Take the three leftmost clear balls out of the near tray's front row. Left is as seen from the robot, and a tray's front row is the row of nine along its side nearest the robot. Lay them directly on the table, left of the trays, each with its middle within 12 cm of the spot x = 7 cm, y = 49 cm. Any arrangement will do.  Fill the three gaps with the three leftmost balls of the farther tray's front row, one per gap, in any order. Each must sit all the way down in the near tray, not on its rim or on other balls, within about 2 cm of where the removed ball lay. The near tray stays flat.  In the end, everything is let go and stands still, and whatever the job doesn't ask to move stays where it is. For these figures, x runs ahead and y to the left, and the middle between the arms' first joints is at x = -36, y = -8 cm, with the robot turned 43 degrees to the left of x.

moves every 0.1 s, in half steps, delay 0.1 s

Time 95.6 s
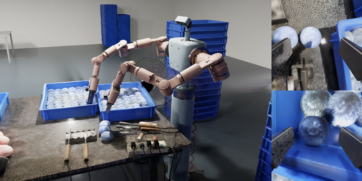C520 R410693710480592466465526590070e474591783 L452677644464592516497482598072e544621605

R499504497
R499504497
R501504498
R501506498
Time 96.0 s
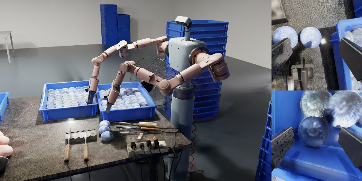C520 R409693710480592466465526590070e474592783 L452677644464592516497482598072e544621605

R501506498
R499506497
R499504497
R501504498
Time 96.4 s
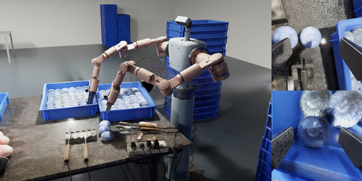C520 R410695709480592466465526590070e475593782 L452677644464592516497482598072e544621605

R500504500
R498506499
R499504497
R501504498
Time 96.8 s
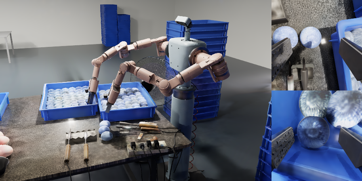C520 R409696709480592466465526590070e475594782 L452677644464592516497482598072e544621605

hold
hold
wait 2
R500502494498502499500
R500504487
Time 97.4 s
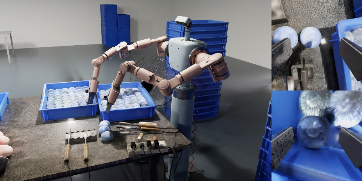C520 R410696709480592466465526590070e475594781 L452677644464592516497482598072e544621605

R499506485
R500508483501502498500
R500512487
R502518490
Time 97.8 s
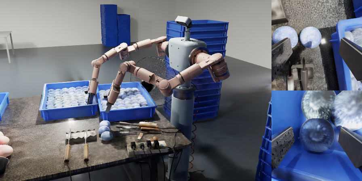C520 R409697706480592466467527591070e476597778 L452677644464592516497482598072e544621605

R500520494
R500522494
R498520493
R498520493
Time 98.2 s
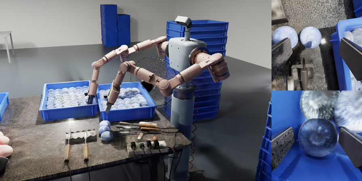C520 R408701705480592466467526591070e477600775 L452677644464592516497482598072e544621605

R501514496
R501512496
R500512496
R500512496
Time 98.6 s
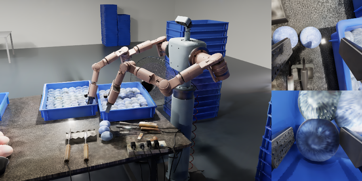C520 R408704704480592466467526591070e478603772 L452677644464592516497482598072e544621605

R499506502
R499502508
R498500510
R496500511
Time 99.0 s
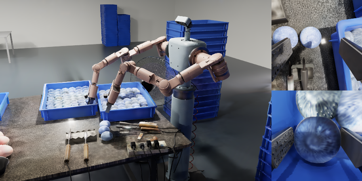C520 R409706704481592466467527590070e478605772 L452677644464592516497482598072e544621605

R499504504
R499506497
R500506496
R500506496
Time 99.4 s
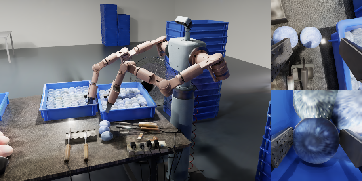C520 R408706705480592466467527591070e478605772 L452677644464592516497482598072e544621605

R502506494
R501506496
R501504498
R501504498
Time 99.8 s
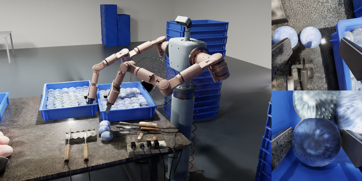C520 R408707704480592466467527591070e479607770 L452677644464592516497482598072e544621605

R501504498
R501504498
R501504498
R501506498
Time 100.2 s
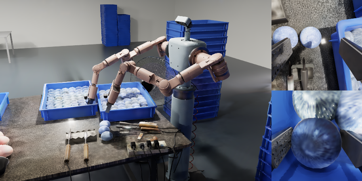C520 R408707704480592466467527591070e480608769 L452677644464592516497482598072e544621605

R501506498
R500506500
R500504500
R499504497
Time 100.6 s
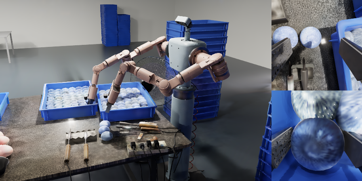C520 R408708704480592466467527591070e481609768 L452677644464592516497482598072e544621605

R499506497e510514485
R503504497498500499495
R503502499500500500495
R499500502500500500492e504506495
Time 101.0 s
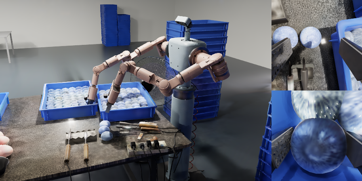C520 R408709703480592465467527590067e481610766 L452677644464592516497482598072e544621605

R500500500500500500492
R499500504500500500492
R499500502500500500492
R499502502500500500495e505506493
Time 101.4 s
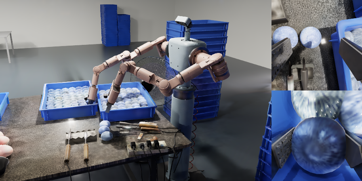C520 R408709703481592465467528590061e481610766 L452677644464592516497482598072e544621605

R500500500500500500495e505506491
R499500502502500501506
hold
hold
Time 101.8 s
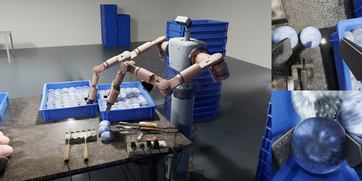C520 R408709703480592465467527590061e482611766 L452677644464592516497482598072e544621605

hold
hold
hold
hold
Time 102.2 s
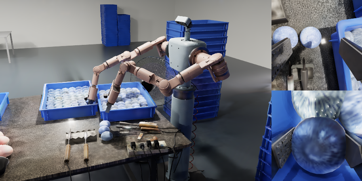C520 R408709703480592465467527590061e482610766 L452677644464592516497482598072e544621605

R499466502
R499430502
R492420504
R493430502
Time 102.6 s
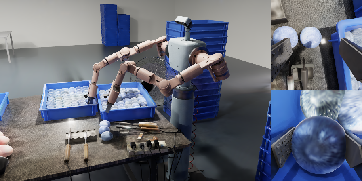C520 R408701703481592465467527590061e480602769 L452677644464592516497482598072e544621605

R496436500
R495438502
R520430499
R548424497
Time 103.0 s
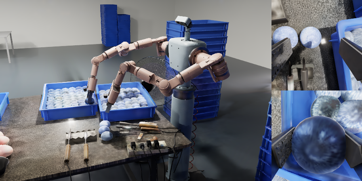C520 R409689703481592466467527591061e479590772 L452677644464592516497482598072e544621605

R556418499
R553418500
R530450500
R506480500
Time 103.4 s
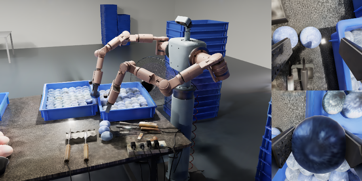C520 R420674702481592465467527590061e480571778 L452677644464592516497482598072e544621605

hold
hold
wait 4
R507502498500498500500e500502500
R526508493501494498500e502496501
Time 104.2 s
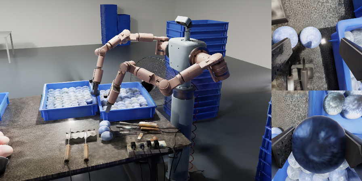C520 R420673702480592466466527590061e480568779 L452677644464592516497482598072e544621605

R555516484503488499500e504490500
R583520477503480499500e507482498
R610520473503474497500e509476499
R631520474503472497500e511472500
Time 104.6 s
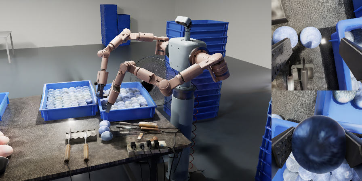C520 R434677700485593465458526587061e481566779 L452677644464592516497482598072e544621605

R652518475501466498500e513470500
R668512479499464497500e515466501
R678504487500462496500e515466499
R683498495498462495500e515468499
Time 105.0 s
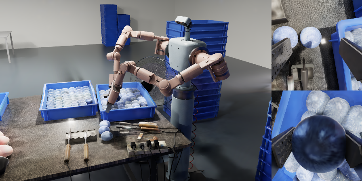C520 R466681695496593464439526575061e484560779 L452677644464592516497482598072e544621605

R680492505494464493500e515468501
R672486513494464493500e515470501
R653482518494470493500e515474501
R630482518494474493500e513480500
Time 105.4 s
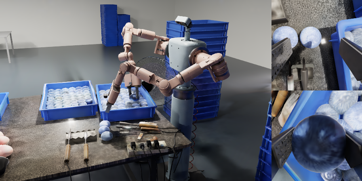C520 R502679696510592461423532556061e486555779 L452677644464592516497482598072e544621605

R598484517496482494500e508484501
R557490513497490497500e506490500
R521496506e502496501
R504498501
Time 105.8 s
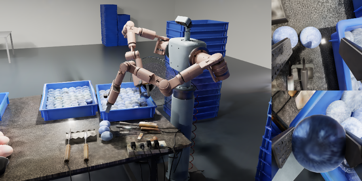C520 R519677699517590460419536546061e488552779 L452677644464592516497482598072e544621605

hold
hold
hold
R504540489e497524467
R517610470501500503500e499570410
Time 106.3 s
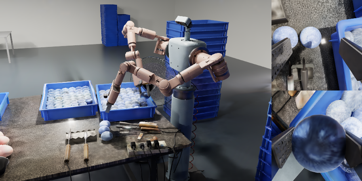C520 R519677699517590460418536545061e488553778 L452677644464592516497482598072e544621605

R528628470e504584397
R526570486502494501500e504548444
R511520498
hold
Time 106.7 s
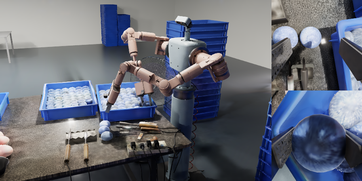C520 R523695695517590461418535545061e489563765 L452677644464592516497482598072e544621605

hold
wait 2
R501510498
R503520497
R505516498
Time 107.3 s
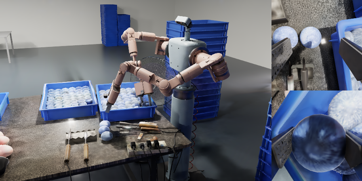C520 R523696694516590460418535545061e489564764 L452677644464592516497482598072e544621605

R503516497
R501518496
R503518499
R503516499
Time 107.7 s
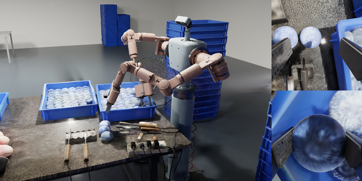C520 R523699693516590461418535545061e489567762 L452677644464592516497482598072e544621605

R503516497
R503514497
R503512499
R502512501
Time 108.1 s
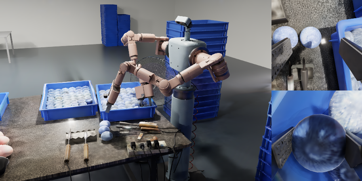C520 R524702693517590461418535545061e489569761 L452677644464592516497482598072e544621605

R502512501
R500510500
R500510500
R500506500
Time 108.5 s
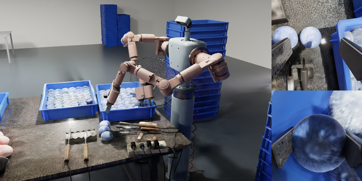C520 R524704693517590461418535545061e488571760 L452677644464592516497482598072e544621605

R502506501
R500506500
R500506500
R500506500
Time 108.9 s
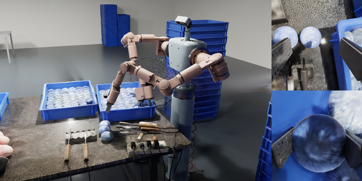C520 R524705693517590461418535545061e488572759 L452677644464592516497482598072e544621605

R500506500
R500506500
R500506500
R500504500
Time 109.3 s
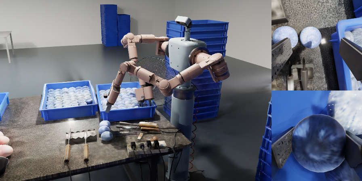C520 R524706693517590461418535545061e488573759 L452677644464592516497482598072e544621605

R502504501
R499504502
R500506500
R500506500
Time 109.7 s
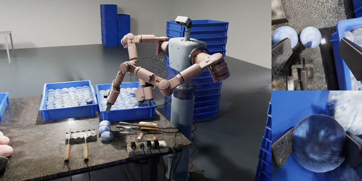C520 R524707693517590461418535545061e488573759 L452677644464592516497482598072e544621605

R500506500
R500506500
hold
hold
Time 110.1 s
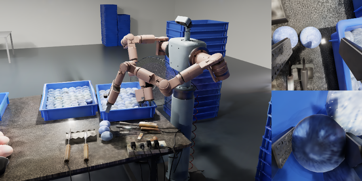C520 R524708693517590461418535545061e488574759 L452677644464592516497482598072e544621605

hold
hold
R497500501500498500514
R495500502500498500512
R497490503
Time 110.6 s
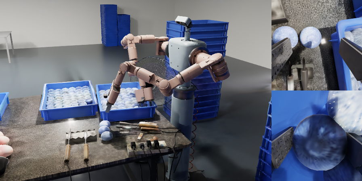C520 R524708693517590461417535544070e488574759 L452677644464592516497482598072e544621605

R497482501
R499480502
R497478501
R497478501
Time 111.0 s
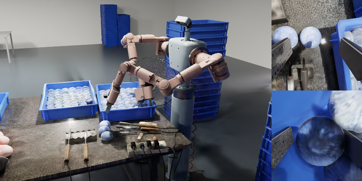C520 R523705693517590461417535544073e488572760 L452677644464592516497482598072e544621605

R497478501
R497460501
R495442502
R493432502
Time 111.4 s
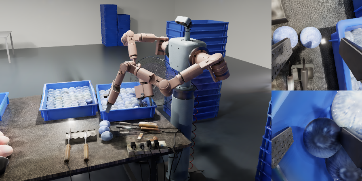C520 R523699693517590461417535544073e488567763 L452677644464592516497482598072e544621605

R493430502
R481436512
R467442520
R459444523
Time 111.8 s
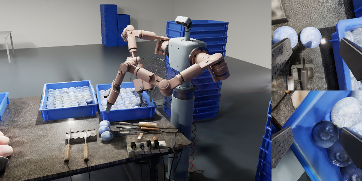C520 R521686695517590461417535544073e488558771 L452677644464592516497482598072e544621605

R459442523
R475466514
R492488505
hold
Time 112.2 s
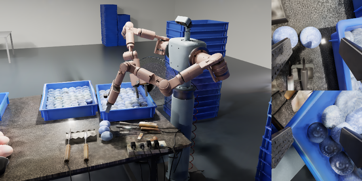C520 R514677699516590460418534545073e486554781 L452677644464592516497482598072e544621605

hold
hold
hold
hold
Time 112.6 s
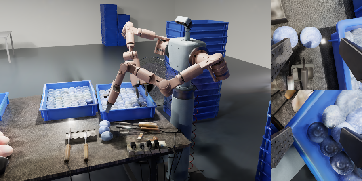C520 R514677699516590460418535545073e486554781 L452677644464592516497482598072e544621605

hold
hold
hold
hold
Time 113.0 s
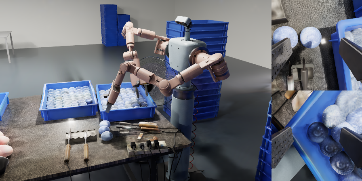C520 R514677699516590461417534545073e486554781 L452677644464592516497482598072e544621605

hold
hold
hold
hold
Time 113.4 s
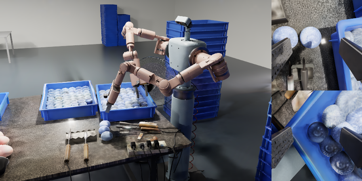C520 R514677699516590461417534545073e486554781 L452677644464592516497482598072e544621605

done
